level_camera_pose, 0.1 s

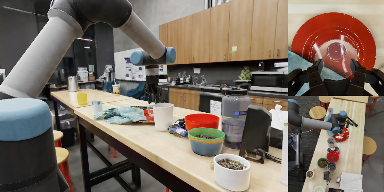R 45 192 1005, 0 100 0, 60 0 -80, 57. Camera 291, -1 15 99, 100 5 0
R511548501500600500560500420057

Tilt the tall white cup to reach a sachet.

R511541501500600500560500420057
